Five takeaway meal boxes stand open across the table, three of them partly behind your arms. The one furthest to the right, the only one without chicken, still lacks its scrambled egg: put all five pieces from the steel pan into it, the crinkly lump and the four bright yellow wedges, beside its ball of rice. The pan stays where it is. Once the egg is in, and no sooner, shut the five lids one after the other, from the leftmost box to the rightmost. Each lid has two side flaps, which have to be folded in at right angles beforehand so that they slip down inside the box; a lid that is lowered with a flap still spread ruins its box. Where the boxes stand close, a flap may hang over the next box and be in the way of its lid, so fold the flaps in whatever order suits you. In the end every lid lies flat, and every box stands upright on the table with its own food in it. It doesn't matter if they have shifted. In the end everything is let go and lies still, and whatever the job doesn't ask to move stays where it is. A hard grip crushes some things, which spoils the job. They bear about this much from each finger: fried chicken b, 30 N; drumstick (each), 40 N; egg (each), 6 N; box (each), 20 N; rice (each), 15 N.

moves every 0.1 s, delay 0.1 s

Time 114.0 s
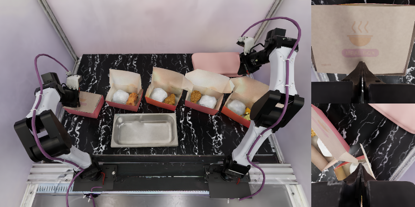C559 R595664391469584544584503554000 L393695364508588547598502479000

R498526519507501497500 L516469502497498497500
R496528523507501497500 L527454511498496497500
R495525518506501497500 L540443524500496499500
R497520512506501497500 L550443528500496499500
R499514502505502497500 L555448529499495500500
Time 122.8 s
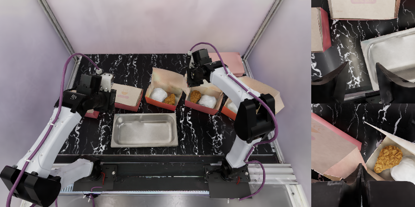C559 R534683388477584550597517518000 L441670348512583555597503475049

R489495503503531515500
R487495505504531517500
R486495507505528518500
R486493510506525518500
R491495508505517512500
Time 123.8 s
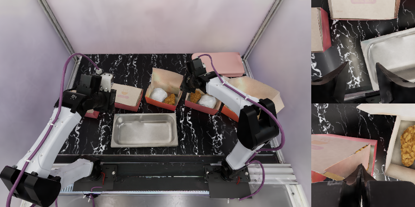C559 R528685386481579559590538478000 L441670348512583555597503475049

R502496505502502501500
R502496505
R502496505
R502496504
R502497503
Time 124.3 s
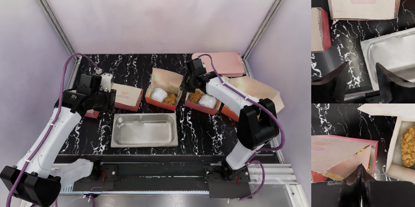C559 R528684386481578560590539478000 L441670348512583555597503475049

R502498502
R501498501
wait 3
R503492497
R506484494499500499500
R514467490500500489500
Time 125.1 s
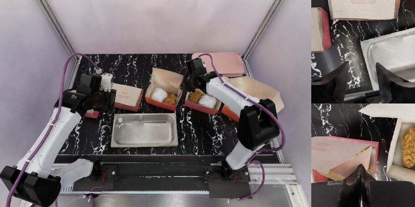C559 R528683386481577561589539478000 L441670348512583555597503475049

R520452487502501479500
R514441503506498467500
R506441515508495458500
R489461536508491459500
R479491553504490461500
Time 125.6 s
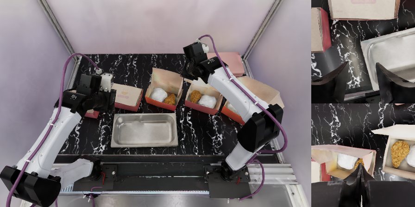C559 R527653392498567574597520485000 L441670348512583555597503475049

R479529549496493472500
R478545540492495483500
R482546517492497492500
R482537504494498498500
R484529486496499498500
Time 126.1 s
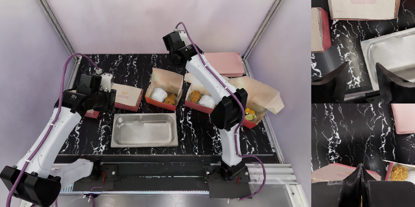C559 R519661407507568573599501490000 L441670348512583555597503475049

R484530475497500498500
R484529464497501498500
R484516461
R484507463503502502500
R486506466504502503500
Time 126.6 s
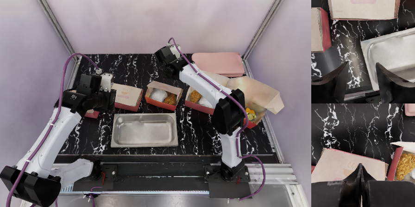C559 R512673394507572569600498492000 L441670348512583555597503475049

R489513467504503502500
R491521467503503501500
R491528472502502501500
R490530477503502501500
R492530485503501501500
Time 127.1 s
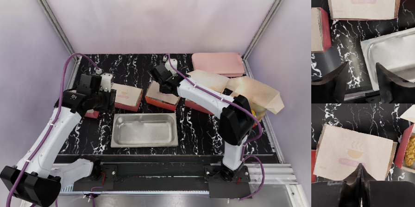C559 R508682381506571570600499492000 L441670348512583555597503475049

R494530489503501501500
R496525494503501501500
R497520496503501501500
R499516496501501499500
R502515494499500497500
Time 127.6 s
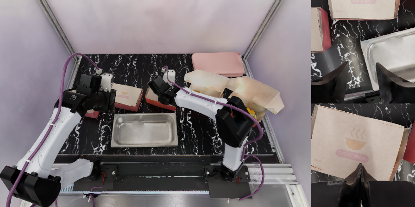C559 R507691377506570571600500492000 L441670348512583555597503475049

R503512494498500497500
R503511494498500496500
R503510495498500496500
R502509496499500497500
R502509496499500497500
R502509496499500497500
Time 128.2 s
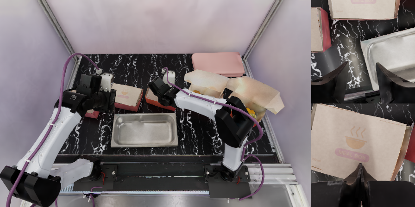C559 R507692377506570571600500492000 L441670348512583555597503475049

R503508496499500497500
R502507497499501497500
R502506498
R502505499
R502505499
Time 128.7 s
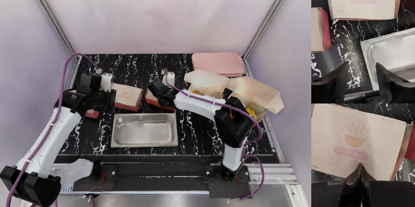C559 R507693376507570571600499491000 L441670348512583555597503475049

R502505499
R502505499
R501505499
R500502500
R500502500
